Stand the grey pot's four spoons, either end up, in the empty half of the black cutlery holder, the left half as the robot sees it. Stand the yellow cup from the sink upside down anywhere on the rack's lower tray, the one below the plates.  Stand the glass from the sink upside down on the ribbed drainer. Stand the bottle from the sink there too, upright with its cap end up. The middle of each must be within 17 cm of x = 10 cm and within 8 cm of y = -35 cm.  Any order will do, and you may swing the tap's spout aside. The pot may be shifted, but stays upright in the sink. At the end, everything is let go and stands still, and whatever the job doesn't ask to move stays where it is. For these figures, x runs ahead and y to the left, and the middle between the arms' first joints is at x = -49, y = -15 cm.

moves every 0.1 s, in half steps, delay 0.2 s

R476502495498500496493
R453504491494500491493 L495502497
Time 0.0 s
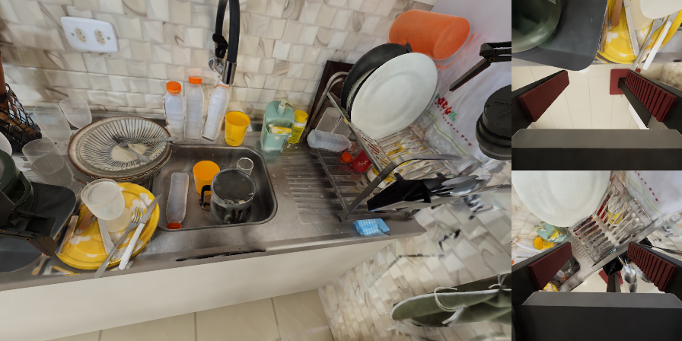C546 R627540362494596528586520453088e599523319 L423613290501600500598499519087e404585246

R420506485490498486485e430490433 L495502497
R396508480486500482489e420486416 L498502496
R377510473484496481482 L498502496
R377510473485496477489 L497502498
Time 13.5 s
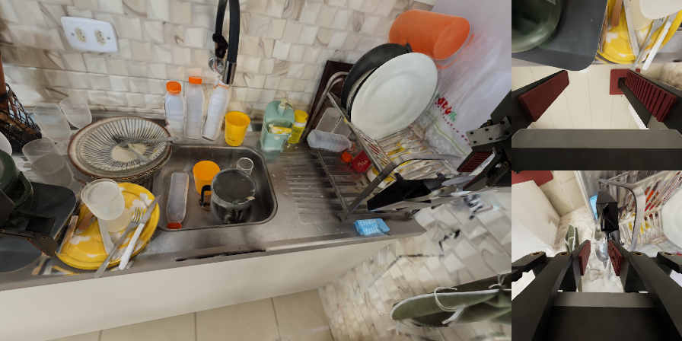C546 R615556321545587520511472595031e642442281 L423613290501600500598499519087e404585246

R381544543506546526500
R383550544507544525500
R382554541509544526500
R387560537507544525500
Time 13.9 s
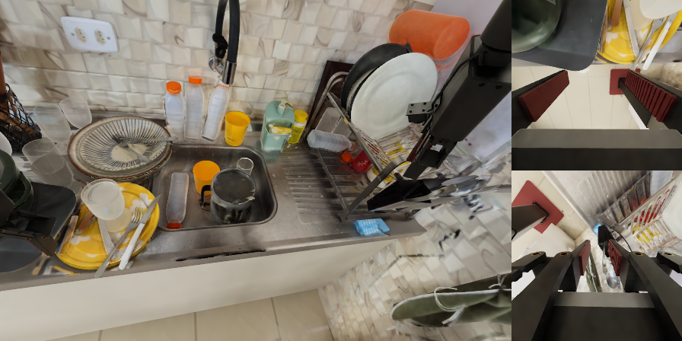C546 R591563329534593513546472585031e629448287 L423613290501600500598499519087e404585246

R391566533507542525500
R394576528508540523500
R400582522507538522500
R406590519505536521500
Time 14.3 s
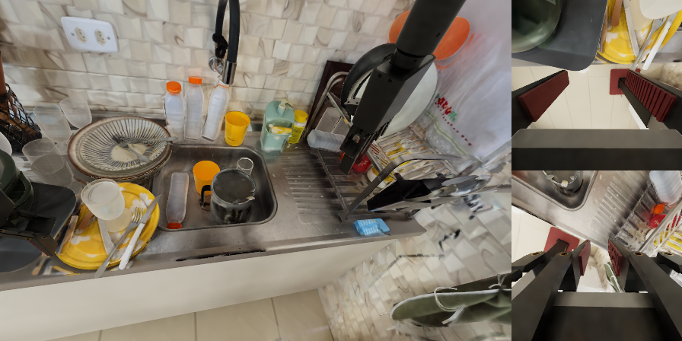C546 R567575337519598510576479562031e616457293 L423613290501600500598499519087e404585246

R408596515505536521500
R410602512505536521500
R411604510506534519500
R413604509506534519500
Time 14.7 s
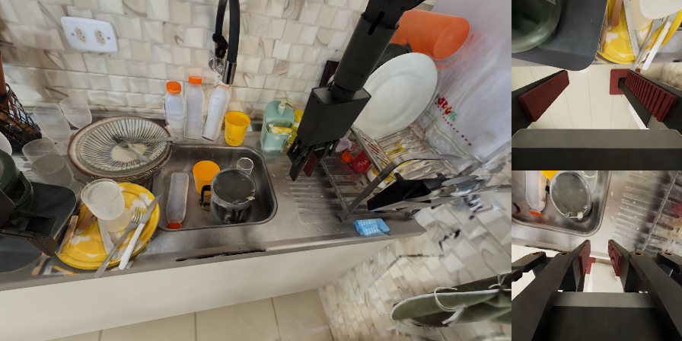C546 R546594341505599511593491536031e605468297 L423613290501600500598499519087e404585246

R413604509506534519500
R421594507507530517500
R428586508506526516500
R449562506502518511500
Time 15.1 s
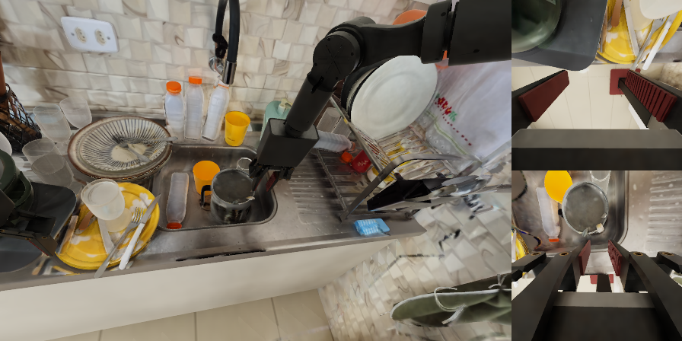C546 R528615344494599515599504509031e595482299 L423613290501600500598499519087e404585246

R467542501503512507500
R484522501502506504500
R496506499
hold
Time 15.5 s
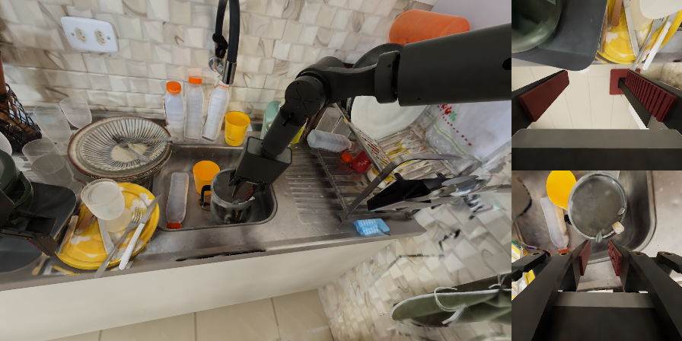C546 R518626345489598519599512496031e588492298 L423613290501600500598499519087e404585246

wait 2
R498520506499496494500
R499538512501494488500
R499540509500496490500
R497534505499496494500
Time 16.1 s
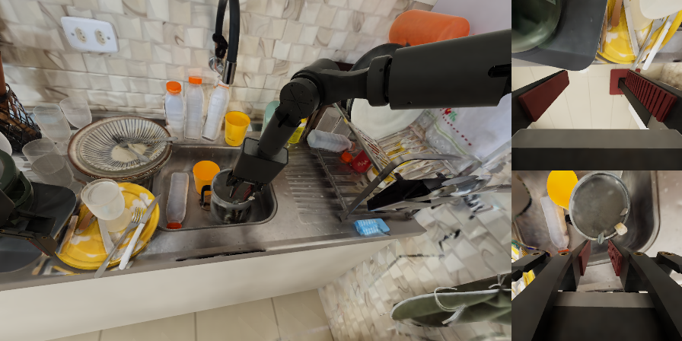C546 R517629346491598519599510498031e587496298 L423613290501600500598499519087e404585246

R499530504
R499528504
R499526504
R499524504
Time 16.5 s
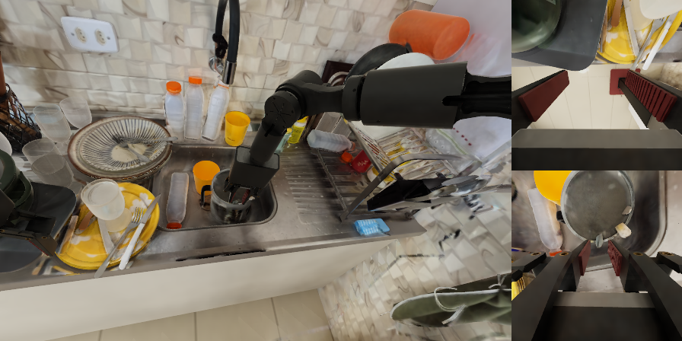C546 R517636347494598518600506500031e584505299 L423613290501600500598499519087e404585246

R499524504
R499524504
R500514503500500500492
R500504500500500500492
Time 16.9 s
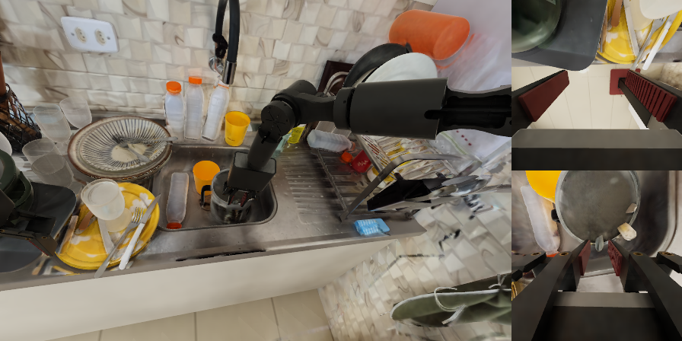C546 R517641348494598518600506500031e584509299 L423613290501600500598499519087e404585246

R500500500500500500484
R500500500500500500486
R500500500500500500488
R500500500500500500491
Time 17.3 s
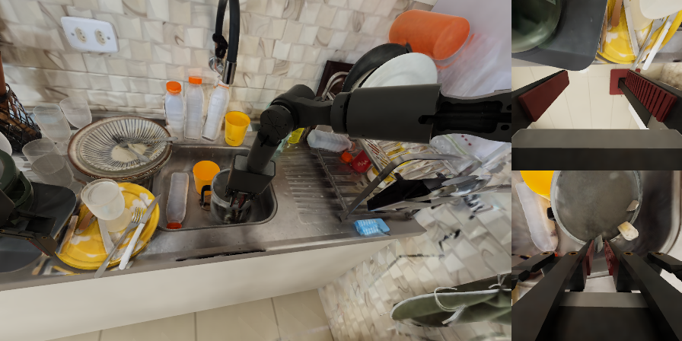C546 R517642348494598518600506500016e584511300 L423613290501600500598499519087e404585246

R500500500500500500495
R500500500500500500495
R500482490500500500495
R500462476
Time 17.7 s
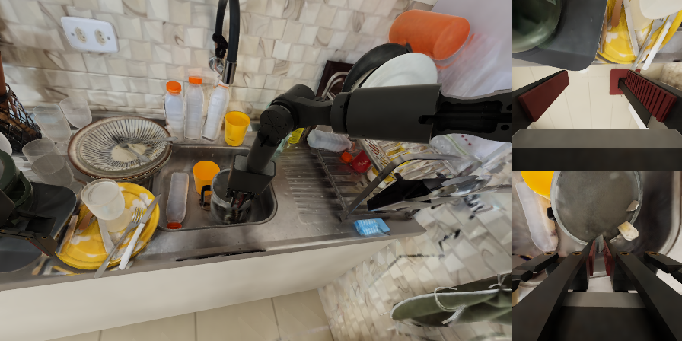C546 R517642348494598518600506500013e584510299 L423613290501600500598499519087e404585246

R500450473
R500446476
R501430478496500499490
R500416483491500499490
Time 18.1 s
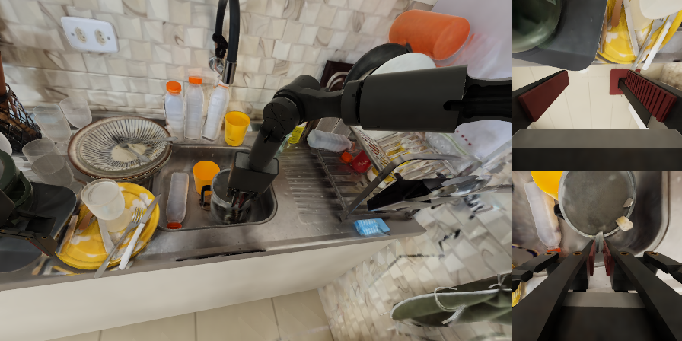C546 R517635344495598519600506500013e584503298 L423613290501600500598499519087e404585246

R498398486486500500490e526456516
R498384489483500500490e527462517
R497386493484502501490
R497392493486502500490
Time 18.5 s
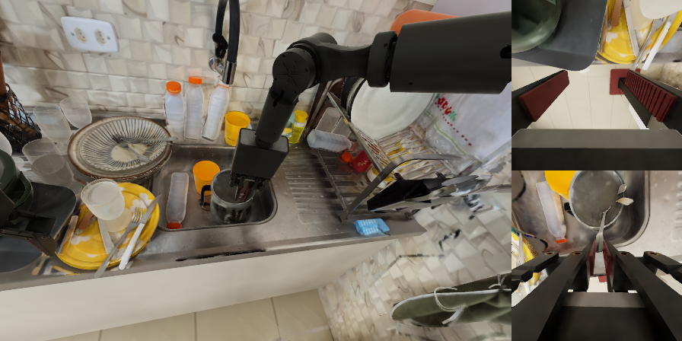C546 R518617340496599510600504500013e587494298 L423613290501600500598499519087e404585246

R497418493490500500490
R498444496492500501490
R500474497
R499494502
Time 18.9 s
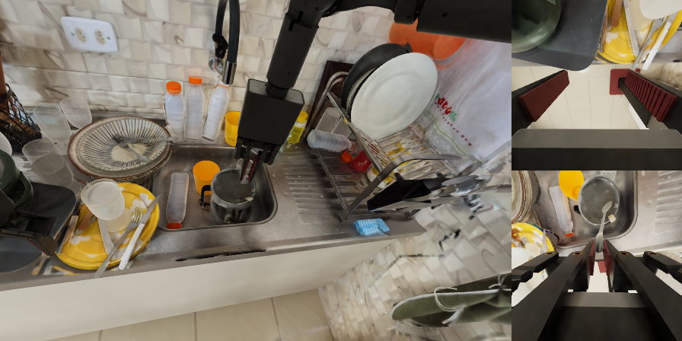C546 R517597339496600501600504500013e590490299 L423613290501600500598499519087e404585246

hold
hold
hold
hold
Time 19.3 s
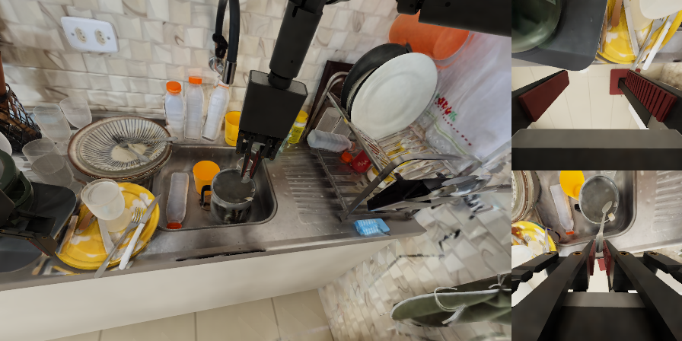C546 R517595339496600500600504499013e590489299 L423613290501600500598499519087e404585246

R518484488500492497490
R537470480499482492490
R563448467497470488490
R581432459496462485490
R594420454496456482490
R599416451496454482490
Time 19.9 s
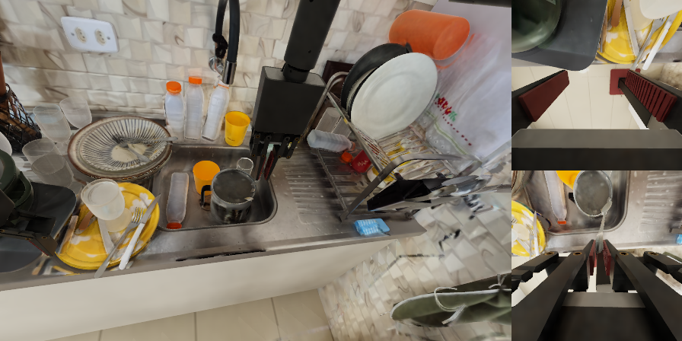C546 R527587333503600497598498517013e594481297 L423613290501600500598499519087e404585246

R600414449496454482490
R600414446495452479490
R600416449495454479490
R600416449496454482490
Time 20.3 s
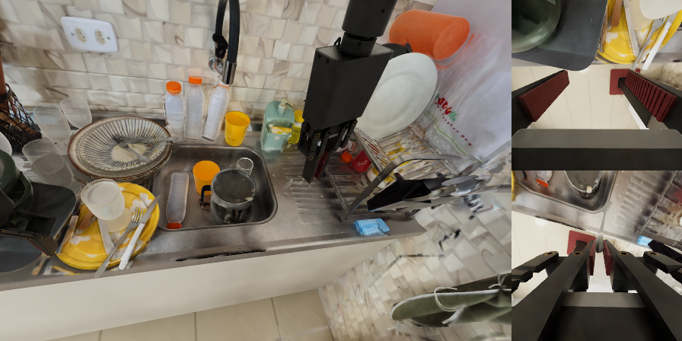C546 R548570322518598497585486552013e604465291 L423613290501600500598499519087e404585246

R603420458496454482490
R605424467496454482490
R610432480497456483490
R613440493497458483490
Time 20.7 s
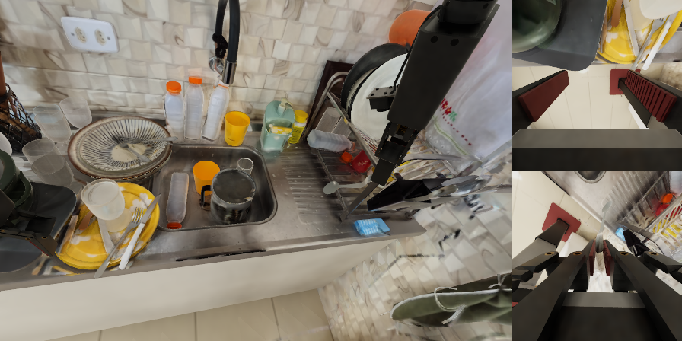C546 R570554312532595502558478579013e615452283 L423613290501600500598499519087e404585246

R622450508497460483490
R626458524497462483490
R627464532496462485490
R626466536496464485490
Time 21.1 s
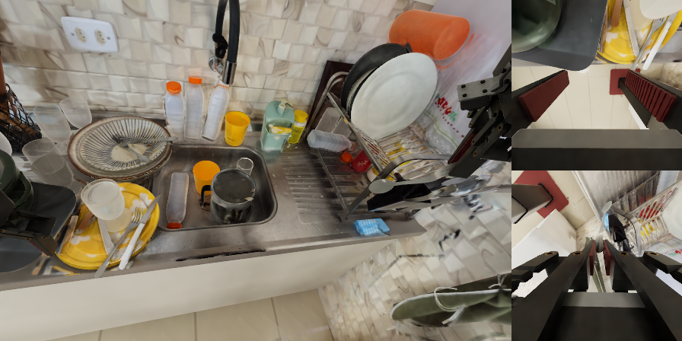C546 R595542312542590512526476593013e632443279 L423613290501600500598499519087e404585246

R598486531497474490490
R569508524499482494490
R534538514500490497490e520500500
R513562509e491504506
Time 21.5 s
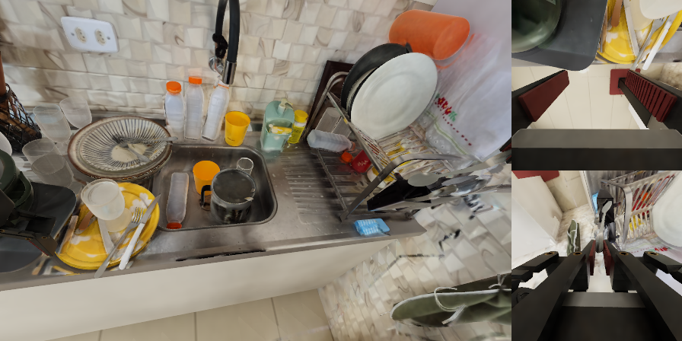C546 R618538319546586520500477597013e649440278 L423613290501600500598499519087e404585246

R503570507
R500572507
R500572507
R501568508
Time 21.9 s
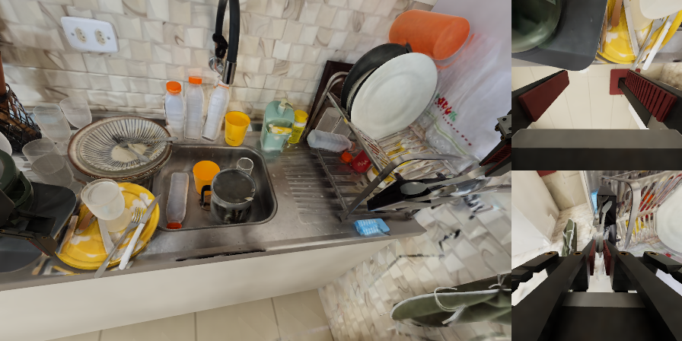C546 R620550321546586522498477597012e649441280 L423613290501600500598499519087e404585246

R501554506
R501542506
R501536506
R501534506
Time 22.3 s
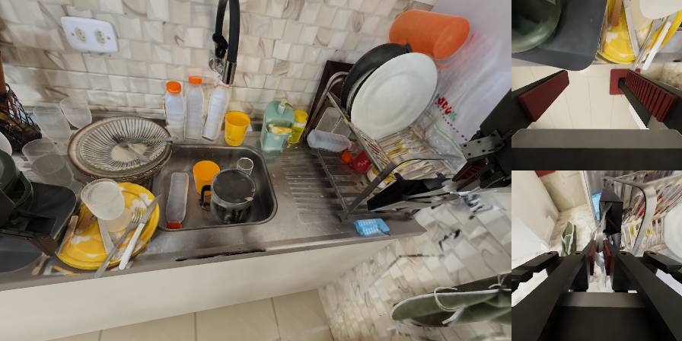C546 R620562322546586522498477597012e644443284 L423613290501600500598499519087e404585246

R500520503
R502506501
hold
hold
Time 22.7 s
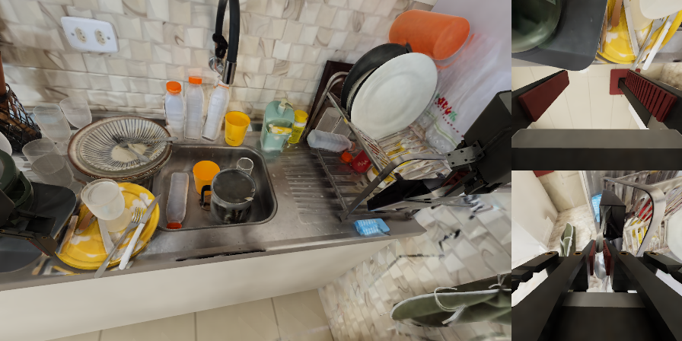C546 R620568324546586522498477597012e642444286 L423613290501600500598499519087e404585246

hold
R500500500500500500521
R500500500500500500521
R500500500500500500518
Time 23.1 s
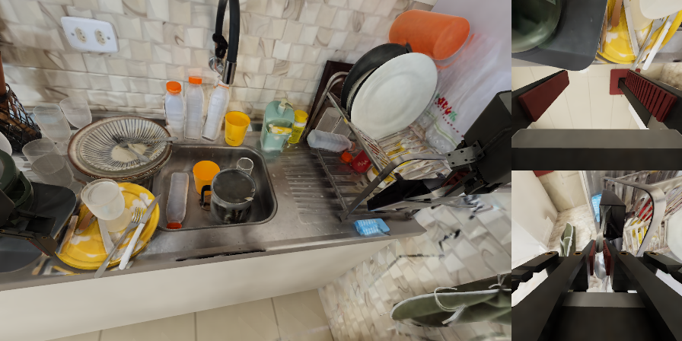C546 R620568324546586522498477597013e642444286 L423613290501600500598499519087e404585246

R500500500500500500505
hold
hold
hold
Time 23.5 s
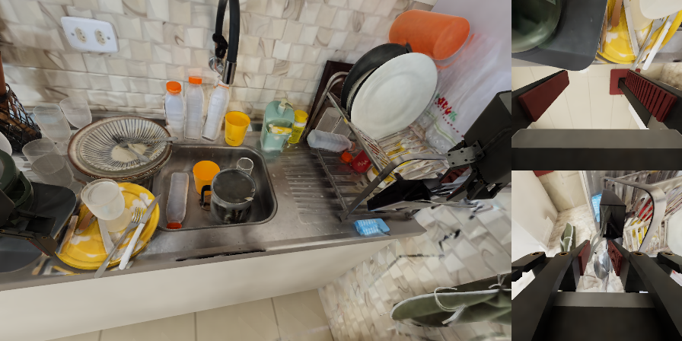C546 R620568324546586522498477597031e642444286 L423613290501600500598499519087e404585246

R491476496
R483452493
R466444496500502503500
R455446497501504506500
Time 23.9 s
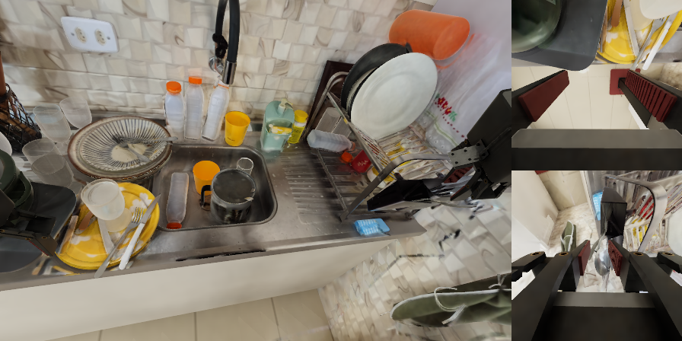C546 R620565323547586521497477597031e642444286 L423613290501600500598499519087e404585246

R424482514502514514500
R395518530502522521500
R380540540503526524500
R375548544501526526500
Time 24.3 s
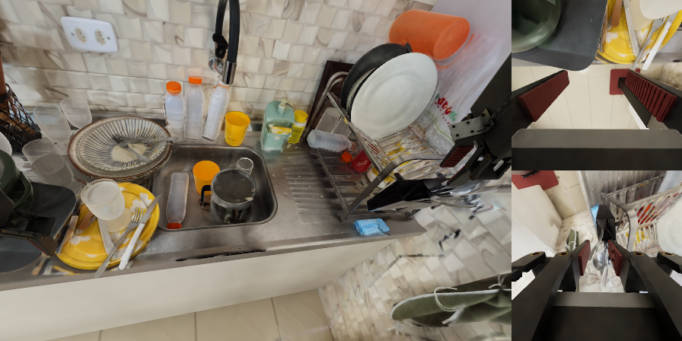C546 R607558324542589519506476597031e638444285 L423613290501600500598499519087e404585246

R378554543501526526500
R381558543501526526500
R390570537501524526500
R397580534503524524500
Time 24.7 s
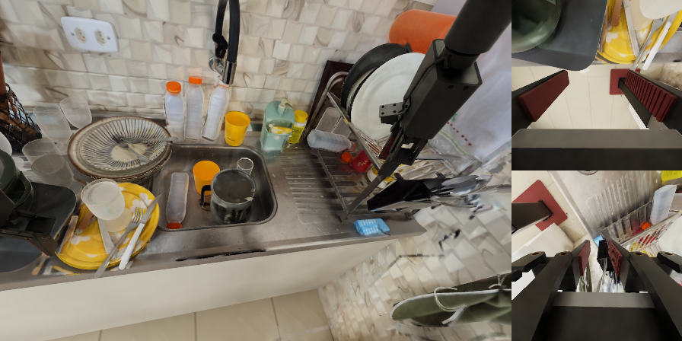C546 R581568333527595514530478593031e626452293 L423613290501600500598499519087e404585246

R405590530501522523500
R410600529501522523500
R420610526501522523500
R424616524500520520500
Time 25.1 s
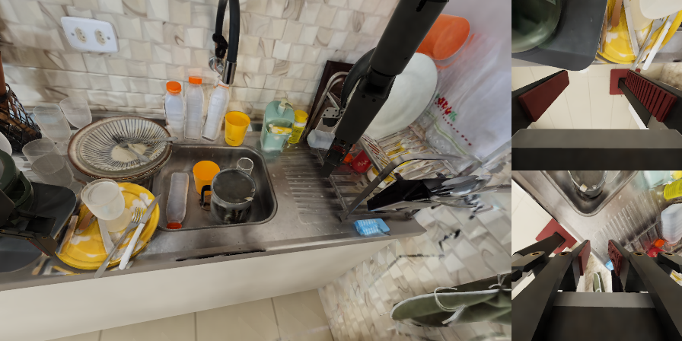C546 R559585341512599512550484585031e616462300 L423613290501600500598499519087e404585246

R428618522500520520500
R429620520500522520500
R434610520502520518500
R440602519500516517500
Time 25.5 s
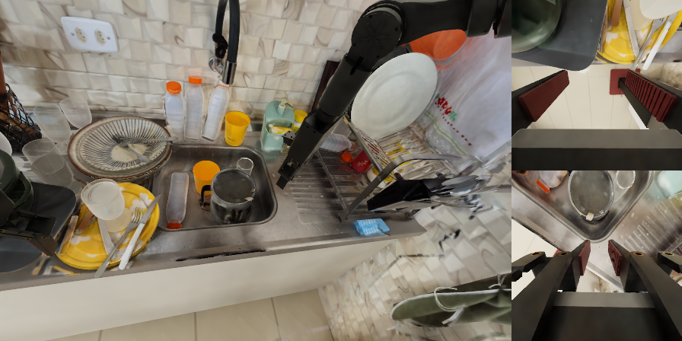C546 R542608346497599512565492576031e608475307 L423613290501600500598499519087e404585246

R457574511499512512500
R474552506500508507500
R486524502
R496506499
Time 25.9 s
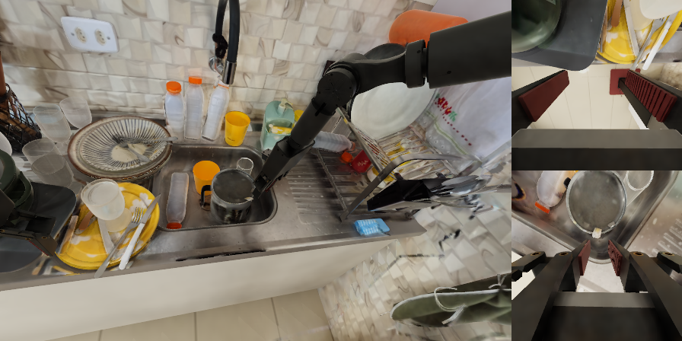C546 R532626350488598514574499568031e602488311 L423613290501600500598499519087e404585246

hold
hold
R495522504500514500500
R490542507502526501500
R491542506500518500500
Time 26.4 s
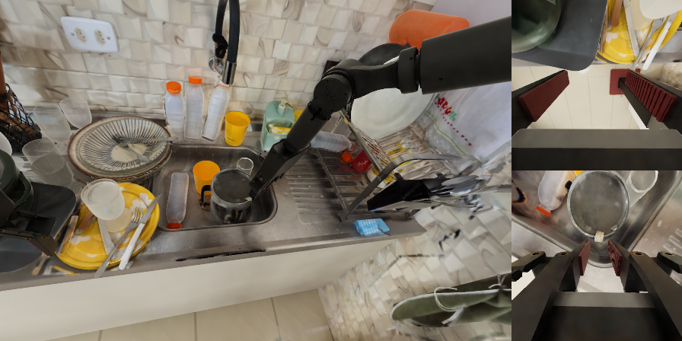C546 R530628351487598514576500565031e601490311 L423613290501600500598499519087e404585246

R495536504500508500500
R497532505
R498530503
R496530502
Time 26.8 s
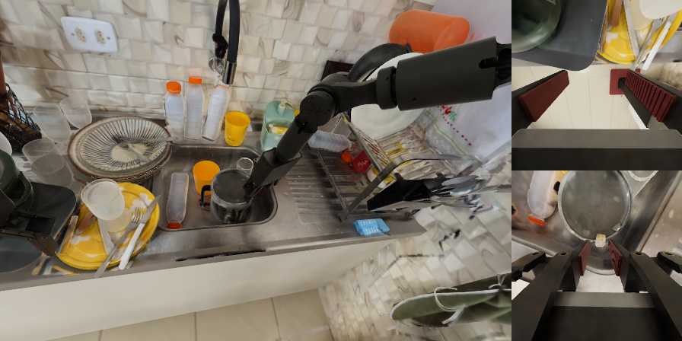C546 R528636352489598516583501556031e596497310 L423613290501600500598499519087e404585246

R497528505
R498516503500500500492
R500506500500500500492
R500500500500500500484
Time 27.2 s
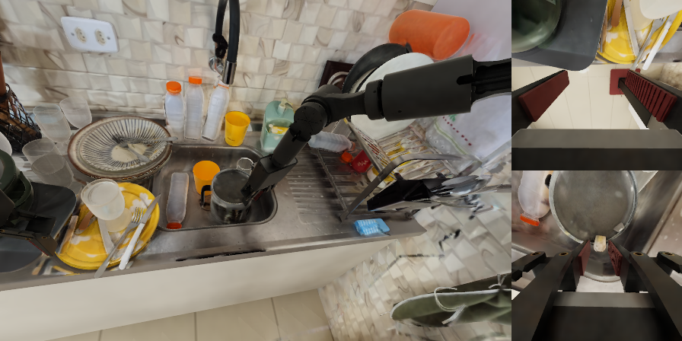C546 R528642353489598516583500556030e595501311 L423613290501600500598499519087e404585246

R500500500500500500486
R500500500500500500487
R500500500500500500488
R500498500500500500492
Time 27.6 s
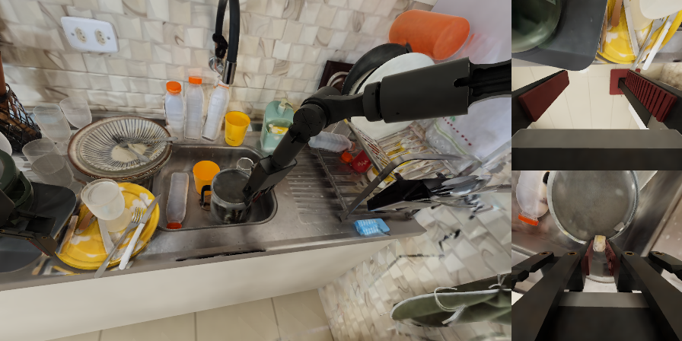C546 R528642353489598516583501556020e595502311 L423613290501600500598499519087e404585246

R500500500500500500492
R506482492500500500492
R512462479
R515450479
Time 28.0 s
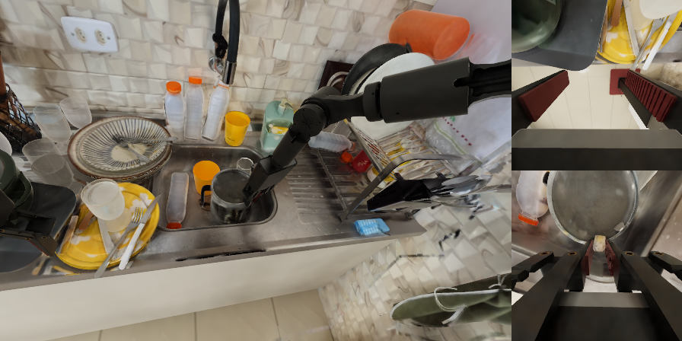C546 R528642352489598516583500556020e595501311 L423613290501600500598499519087e404585246

R515446479
R512432484495500497490
R509414487492500494490
R507398490489502495490
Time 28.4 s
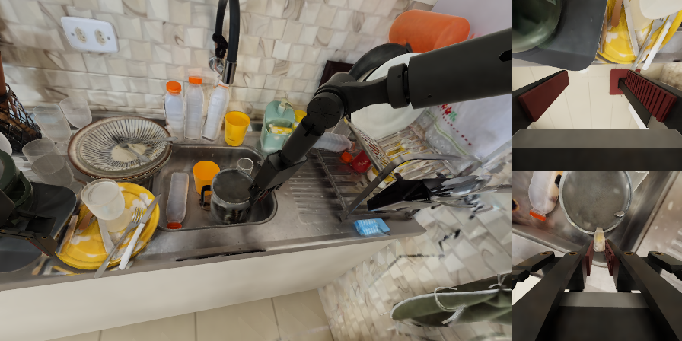C546 R531632347490598515583500556019e598491309 L423613290501600500598499519087e404585246

R503386492487500493490
R502386494487500491490
R502392494489502492490
R502420494491502496490
